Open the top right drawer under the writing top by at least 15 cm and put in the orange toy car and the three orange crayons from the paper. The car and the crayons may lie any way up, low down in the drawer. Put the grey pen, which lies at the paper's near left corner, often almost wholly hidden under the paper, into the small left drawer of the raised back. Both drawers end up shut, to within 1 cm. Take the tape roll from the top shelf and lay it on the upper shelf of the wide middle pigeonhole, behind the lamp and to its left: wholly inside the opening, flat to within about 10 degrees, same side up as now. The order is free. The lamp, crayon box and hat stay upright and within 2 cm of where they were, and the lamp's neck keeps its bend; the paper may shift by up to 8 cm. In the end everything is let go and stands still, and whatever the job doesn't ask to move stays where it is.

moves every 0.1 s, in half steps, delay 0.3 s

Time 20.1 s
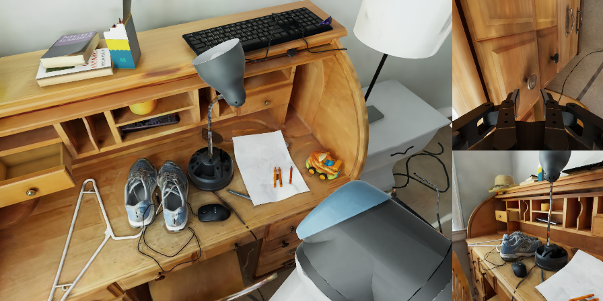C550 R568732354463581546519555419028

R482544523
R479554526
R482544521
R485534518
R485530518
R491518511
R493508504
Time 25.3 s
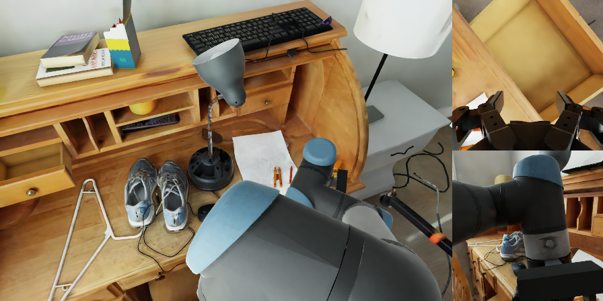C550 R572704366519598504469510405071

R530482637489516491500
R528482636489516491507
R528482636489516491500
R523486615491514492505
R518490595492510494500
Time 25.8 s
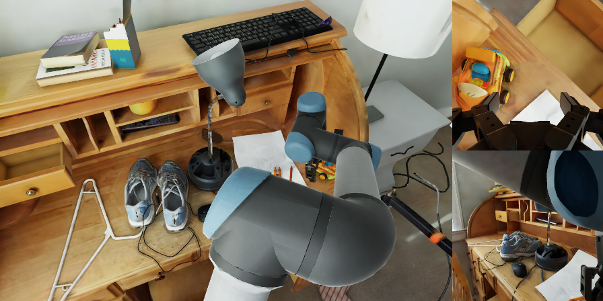C550 R579699396526596491458503409080

R506498551497506497500
R500500525
R495504504
R496502506
R495502504
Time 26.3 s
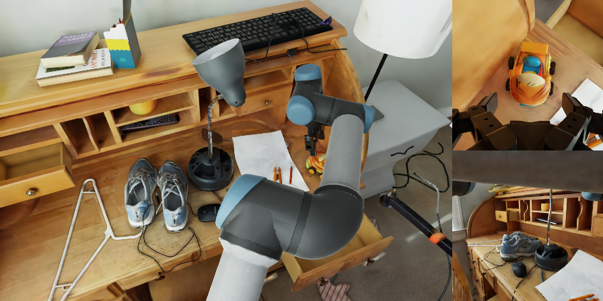C550 R584696416530594483450500413085

R495502504
R497502503
hold
hold
hold
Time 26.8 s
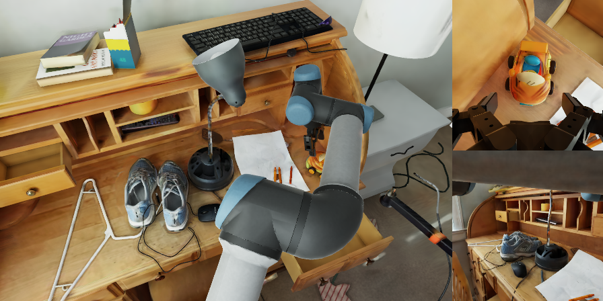C550 R584696416530594483450500414085

hold
R518520486500498500500
R539538471498496501500
R546558466
R538562475
R525554486
R519544487
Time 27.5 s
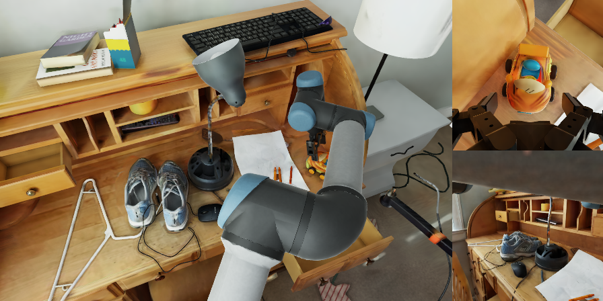C550 R587701414530594483451500413085

R510522492
R506512494
R503504497
R503504497
R503502497
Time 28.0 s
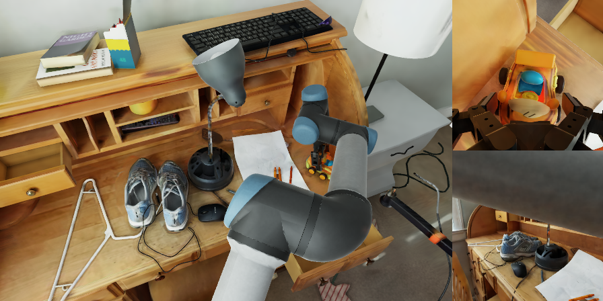C550 R591710411530594483451500413085

hold
hold
hold
hold
R500500500500498500460
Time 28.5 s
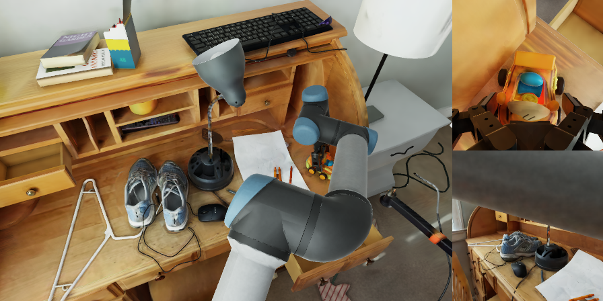C550 R592711411530594483451500413085

R500500500500498500460
R500500500500498500460
R500496500502500499460
R500498500502500499460
R500498500500500500460
hold
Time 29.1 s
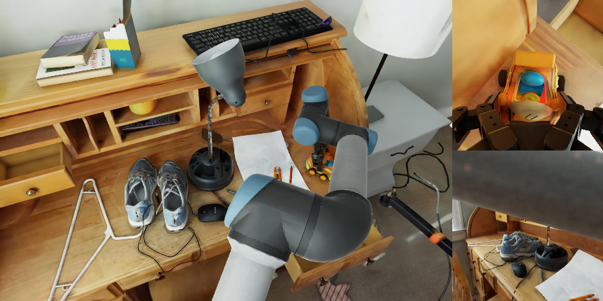C550 R592711411530594483452500412072

hold
hold
hold
R497476503
R493452504
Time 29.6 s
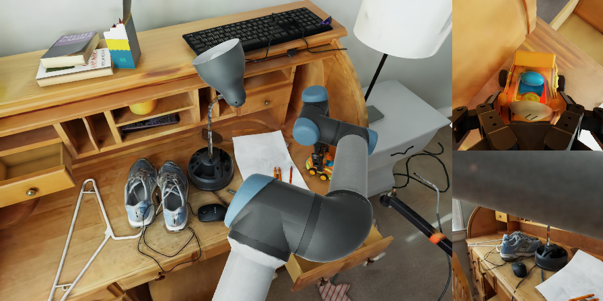C550 R592711411530594483452500412072

R493456504
R495476504
R497492503
R497492503
R499494503
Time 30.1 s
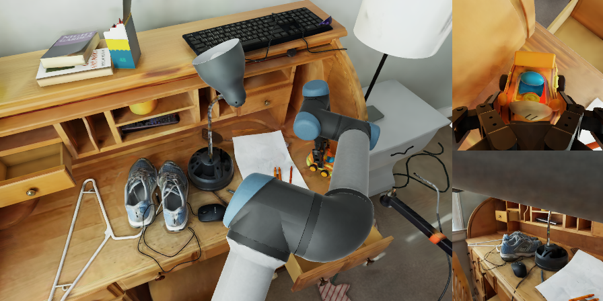C550 R591706411530594483452499412072

R501496502
hold
hold
hold
hold
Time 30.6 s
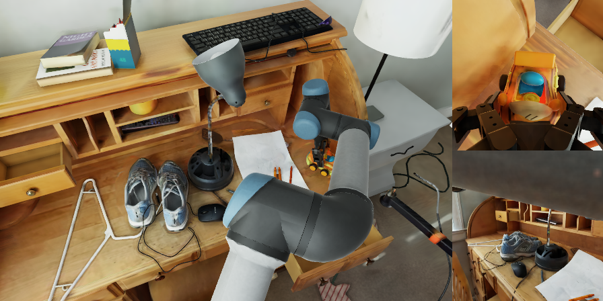C550 R591705411530594483452500412072

R492492482502490493490
R484486463503480484490
R485480429501464477490
R493478414500456475490
R509484392493448479490
R522488386491446484490
R536492379486446490490
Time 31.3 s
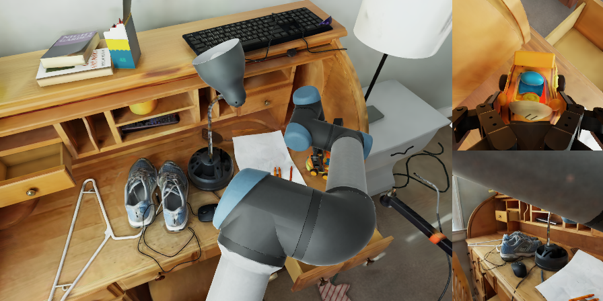C550 R589703403541591489466505406072

R540492378486446490490
R535500388485446492490
R528508398485446492490
R516522419484448495490
R509532432484448495490
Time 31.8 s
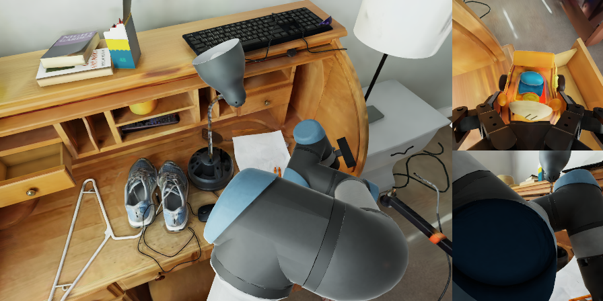C550 R595699378553585503508499400072

R498546450482446497490
R493552460483446499490
R493566471482448502490
R496578476482452504490
R502598487483454506490
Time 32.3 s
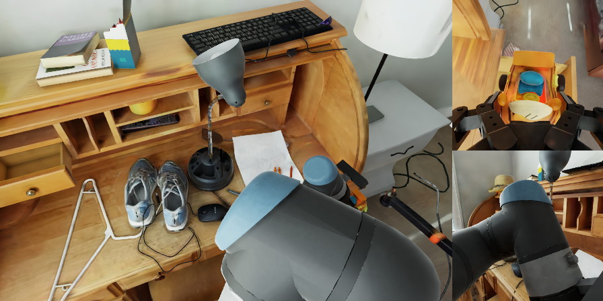C550 R597705362552584515548486413072

R506608492484456507490
R510614497486464509490
R510612499487470511490
R511604501491480511490
R511594501491486511490
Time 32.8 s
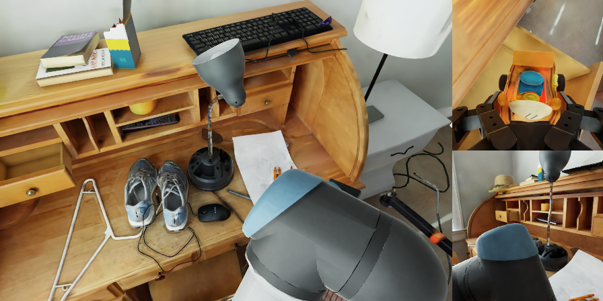C550 R597723359542588522577479439072

R511584501493494511490
R511578501495498510490
R506552498498500507490
R503528497
R501510496498500501514
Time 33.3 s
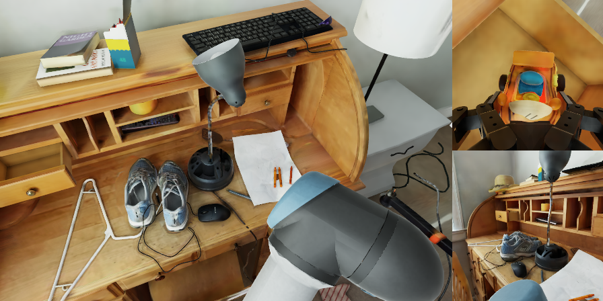C550 R599743360532592521585481451072

R501510496498500501513
R501510496498500501513
R499508496498500501510
R499506496
R499504498
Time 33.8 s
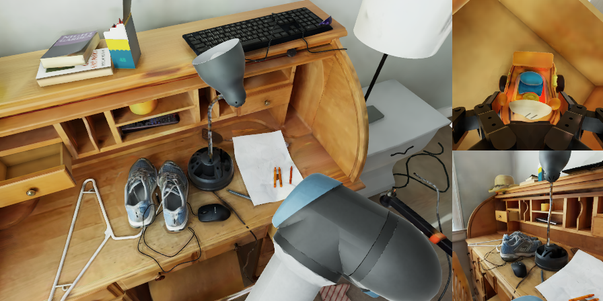C550 R600748361530593521586483452080

hold
hold
hold
hold
R492470494
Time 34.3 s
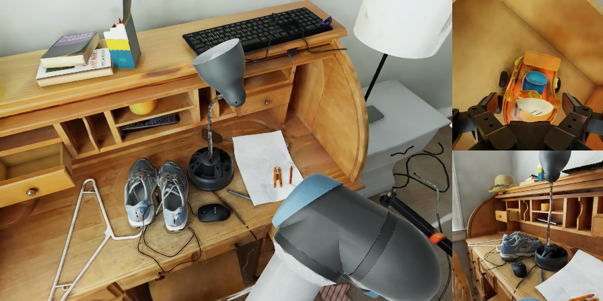C550 R600749360530593520586483452085

R484440489
R468410485501498502500
R460404486501494504500
R436396485498486507485
R420392486497480509485
R401394501495476512476
R398400516495474512489
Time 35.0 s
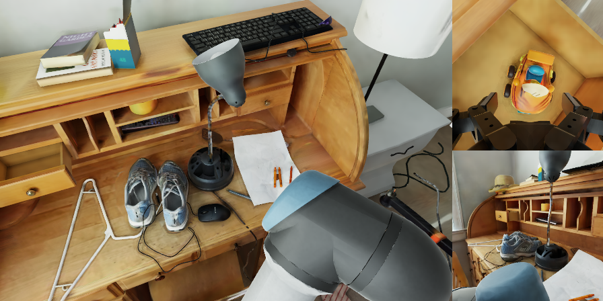C550 R594734357528594520587484454085

R397416546497476509488
R397426565497478509500
R403442590499480509494
R408452599497480509500
R416472611497480509489
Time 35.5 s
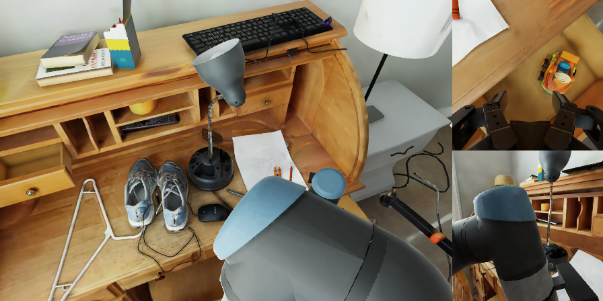C550 R573713361516597521595491471059

R420484617497478511492
R434494601497480509488
R445494583498484507495
R470498543499492504500
R485498520
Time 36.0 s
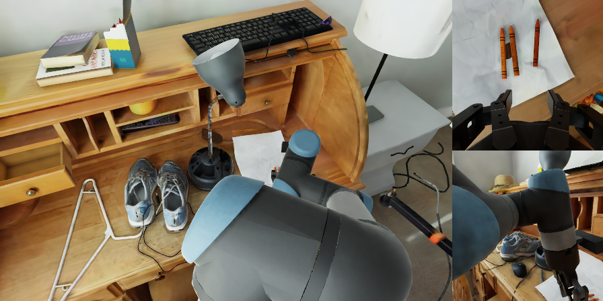C550 R553706384505598520599498487047

hold
hold
hold
R504512524
R506526551499498498500
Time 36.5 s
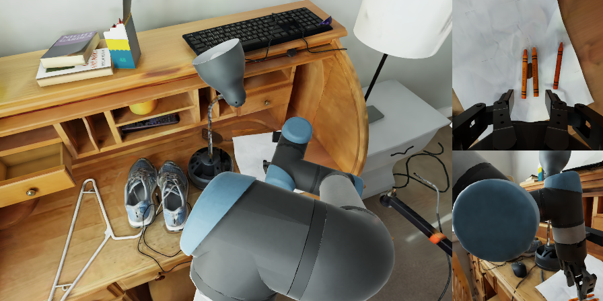C550 R548706392501598519600501492042

R507540554
R504542539
R501540516
R499532509
R499518503
R500510500
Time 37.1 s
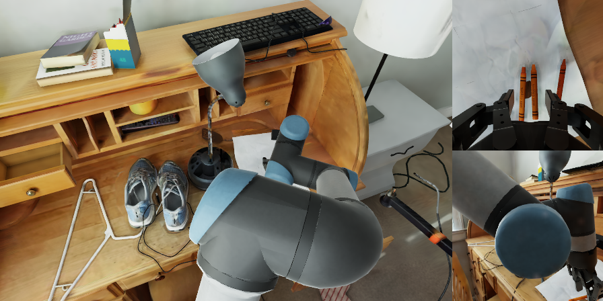C550 R549712400502598519600500493042

hold
hold
hold
R500502500498500501460
R500502500498500501460
R500500500500500500460
